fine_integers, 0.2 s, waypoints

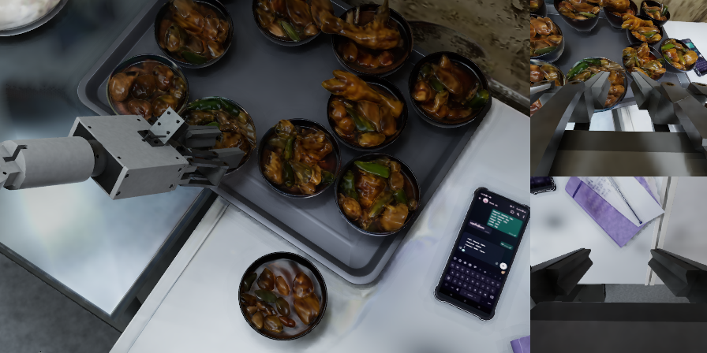R 406 -474 178, 3 1 -100, 0 -100 -1, 74. L 529 95 97, 62 -30 -73, -25 -95 18, 30. Camera 236 -162 1043, 29 19 -94, 55 -84 0
40563,-47370,17790,-31297,-53,-447,7420,52927,9463,9670,26867,-2483,10078,3047

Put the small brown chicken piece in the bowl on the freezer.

40540,-47372,17762,-31306,-53,-435,7420,52939,9474,9380,26898,-2287,9906,3264
